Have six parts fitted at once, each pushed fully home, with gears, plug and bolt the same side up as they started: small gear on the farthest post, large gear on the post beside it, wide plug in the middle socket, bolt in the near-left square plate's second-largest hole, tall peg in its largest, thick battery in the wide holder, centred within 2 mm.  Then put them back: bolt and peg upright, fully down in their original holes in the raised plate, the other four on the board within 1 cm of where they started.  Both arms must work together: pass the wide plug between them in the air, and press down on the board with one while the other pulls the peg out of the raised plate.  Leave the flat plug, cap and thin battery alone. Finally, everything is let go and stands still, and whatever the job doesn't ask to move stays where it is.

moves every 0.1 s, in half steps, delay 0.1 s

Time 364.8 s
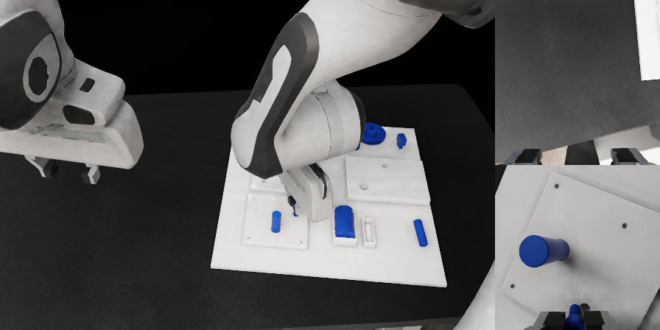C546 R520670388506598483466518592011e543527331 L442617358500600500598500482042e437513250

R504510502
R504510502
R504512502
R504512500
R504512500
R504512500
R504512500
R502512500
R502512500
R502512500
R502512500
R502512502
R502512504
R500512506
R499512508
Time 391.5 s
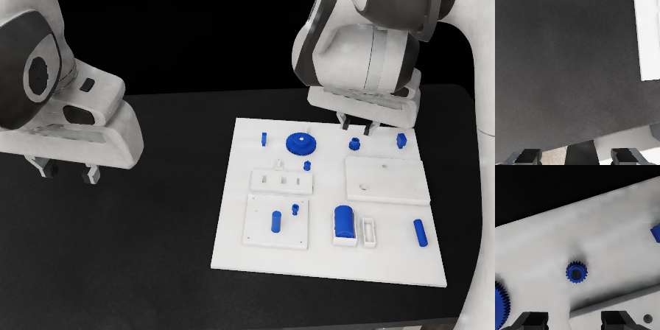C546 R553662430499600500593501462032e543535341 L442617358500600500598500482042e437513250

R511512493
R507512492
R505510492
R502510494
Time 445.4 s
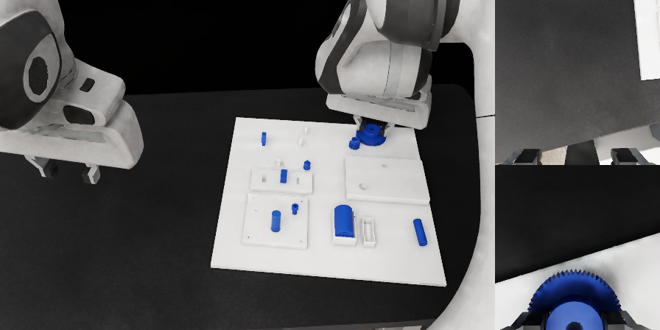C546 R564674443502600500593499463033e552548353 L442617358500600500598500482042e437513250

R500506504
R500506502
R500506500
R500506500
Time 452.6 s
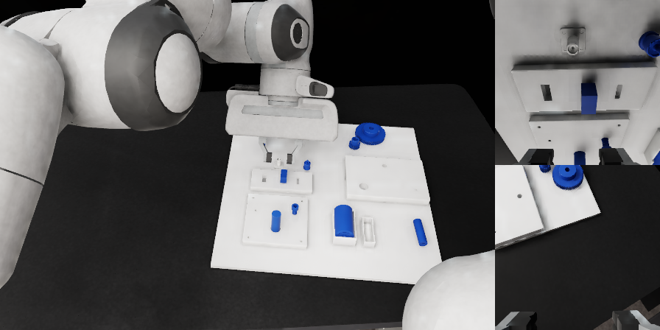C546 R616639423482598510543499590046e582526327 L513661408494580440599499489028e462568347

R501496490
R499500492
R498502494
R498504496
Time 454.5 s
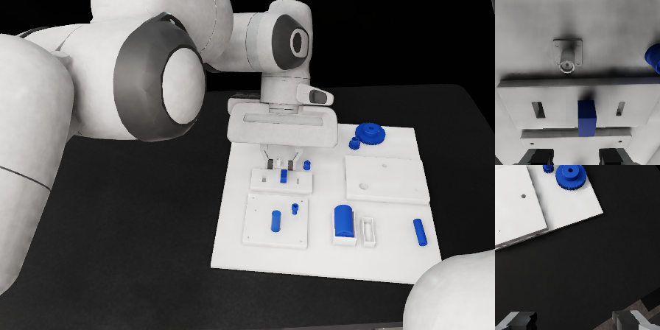C546 R616639421482598510543499590046e582525326 L514667409495579439599498490028e463574348

L511518511
L511518511
L509514509
L509514509
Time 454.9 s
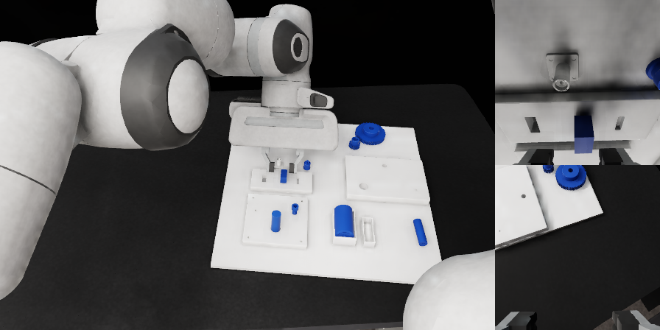C546 R616639421482598510543499590046e582525326 L515670410496579438599498490028e463577349

L509514509
L509516509502502504505
L507516509502504504505
L507514509
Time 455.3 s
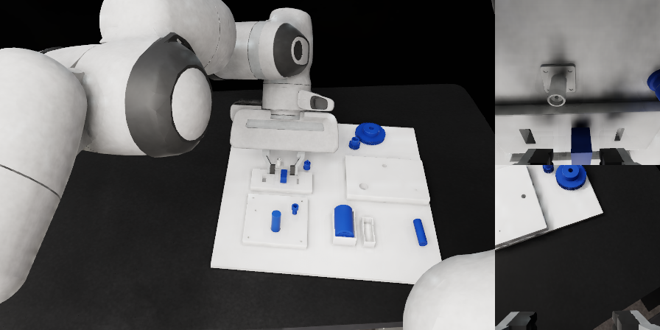C546 R616639421482598510543499590046e582525326 L515671410496578438600498490030e464579349

L505510508
L505504508
L504502506
L504500506
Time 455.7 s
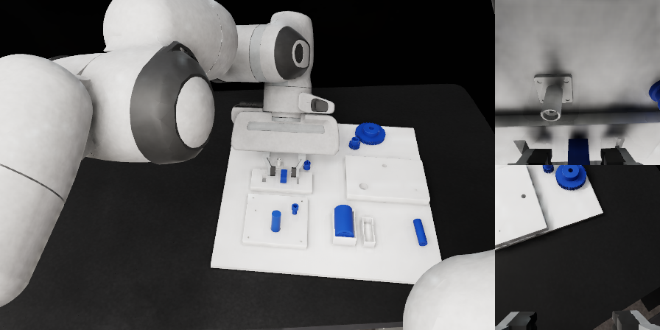C546 R616639421482598510543499590046e582525326 L515672410495578438599498490030e464582349

L504500504
hold
hold
hold
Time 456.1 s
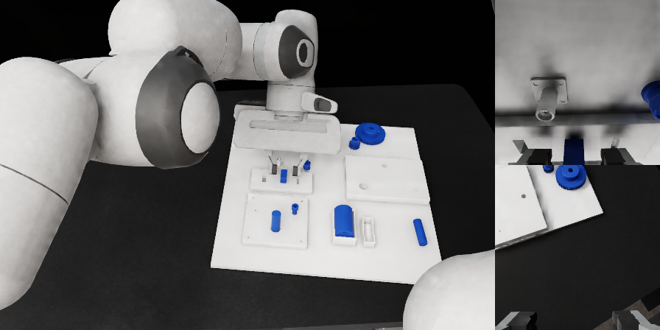C546 R616639421482598510543499590046e582525326 L516672411493579439599500488030e466583349

hold
hold
hold
hold
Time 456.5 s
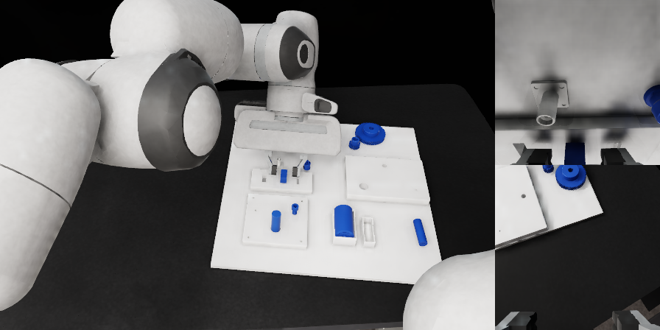C546 R616639421482598510543499590046e582525326 L516673411493579439599500488030e466583349

L500498500500498498470
L500498500500498498470
L500498500500498498485
L500498500500498498490
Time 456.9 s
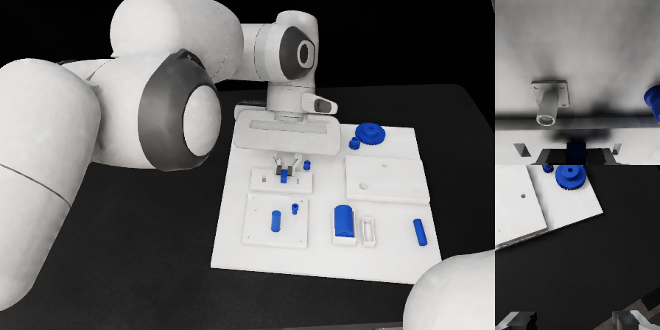C546 R616639421482598510543499590046e581525326 L516673411493579439599500488011e466583349

L500498500500498498490
L500498500500498498490
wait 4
R474500500500498504500 L498482496
R448502498501494508500 L496466494
R420502494503490512500 L496448494
R400498492505488516500 L496432494
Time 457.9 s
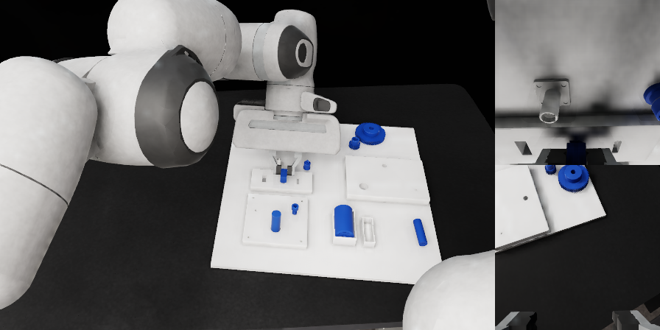C546 R612640421481598508541500591046e581525326 L516671411494579439599499489011e465580349

R396494490507488519500 L497428492
R397486486509488519500 L499424490498498502490
R399484482511486519500 L501426484496494502490
R403482480511486517500 L504428480494492504490
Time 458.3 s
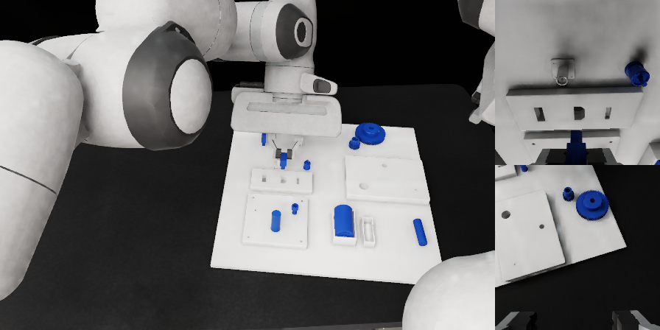C546 R596642421473596508536503593046e578524326 L516661413495581441599498489011e464574348

R401482480511486517500 L507440483494482504490
R399484482511486517500 L511450483492474503490
R401484482511486517500 L513460485492468501490
R401486482511486517500 L513472487492466501490
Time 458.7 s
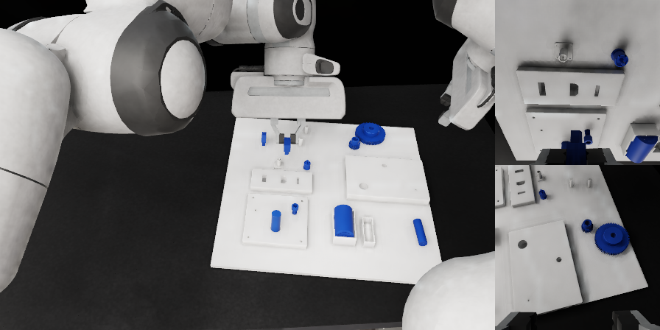C546 R582642420465593508530503595046e575523325 L517653413501580440600499500011e462569347

R401486482511486519500 L515480491494464502490
R405484483511486517500 L517484493496464502490
R405488487511486517500 L519486493496462502490
R402490490511488515500 L521488492496462502490
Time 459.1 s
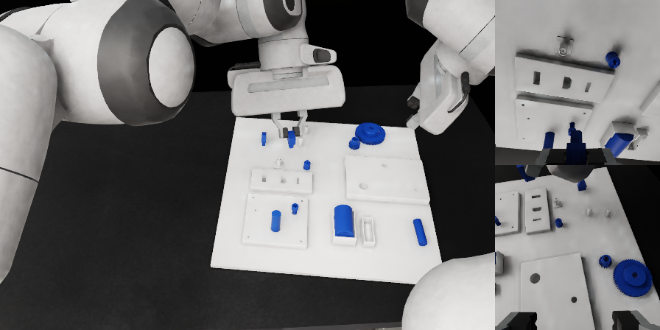C546 R567642418458590508524503597046e573522324 L519650414512580441598498518011e460566347

R414492493511490513500 L519488491496466502490
R416498500509492511500 L521490492496460502490
R415504504507492509500 L523490494496456502490
R419512512507494509500 L525492494496450502490
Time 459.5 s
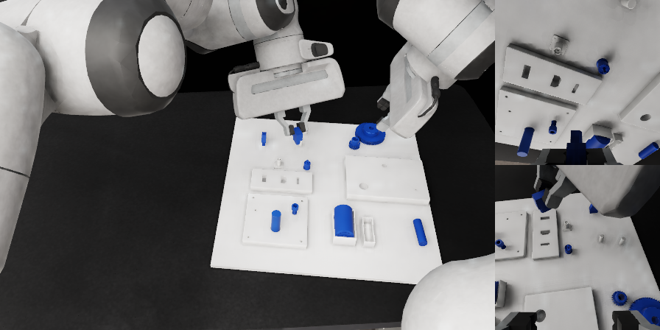C546 R554643418454589508520502598046e570522325 L522650416524580444593498538011e458563346

R422518518506496506500 L523492494496450502490
R445518516506498506500 L515492489496464502490
R467514513503502508500 L515494489496464500490
R485506513501504508500 L519494491496458500490
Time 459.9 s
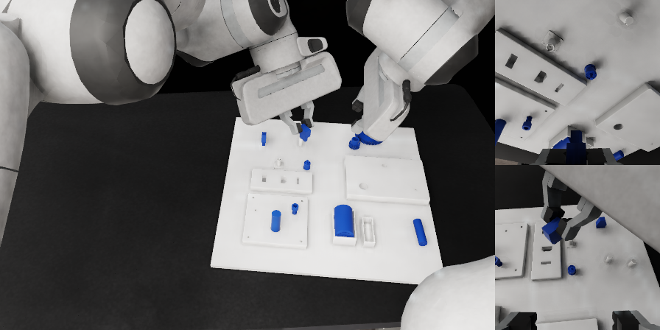C546 R545645419454589508517500599046e568522326 L524650418536579451582498557011e456559345

R493500513501504508500 L525496494494452500490
R495498514503502508500 L525496494494450502490
R495496514503502508500 L525496494494448502490
R495498512504500506500 L523496494496448500490
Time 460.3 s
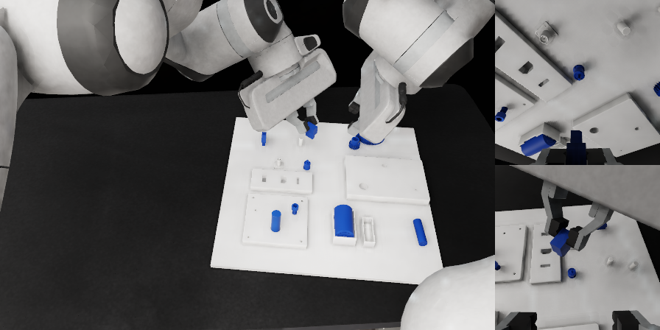C546 R545645419453588509519500598046e568523327 L528650420548579462565498576011e455555344

R497500510 L523496494496448500490
R498502506 L521496492496452500490
L515494487496464502490
L517494489496468502490
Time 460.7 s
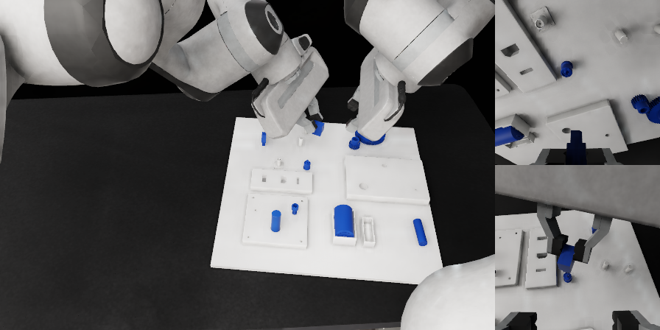C546 R545645420452587510519499598046e569523328 L531651421557578475543498590011e455552342

L519494491496466500490
L521496494496468500490
R500496498 L521498492496468500490
R500496498 L523498492496470502490
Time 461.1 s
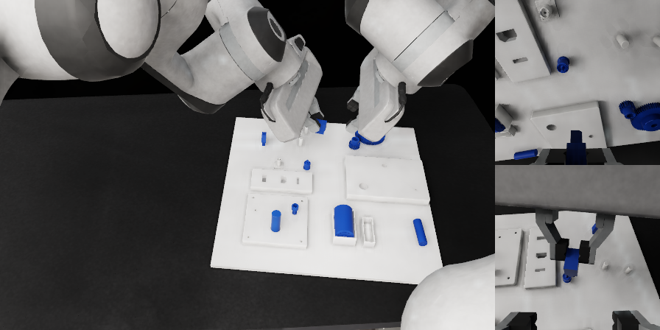C546 R545646420451587510518499598046e569524328 L532651423561578484527498596011e455549340

R500496498 L519496489498478502490
R500498498 L517494487498488502490
R500498496 L513492487
R500498496 L511492489
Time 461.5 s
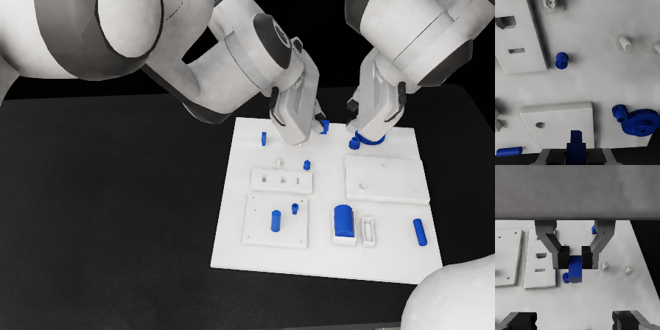C546 R545645421451587510518499598046e569524328 L533651423561578489519499598011e456549340

R500498496 L509494489
R500498496 L509494489
R500498496 L509496489
R500498496 L507496492
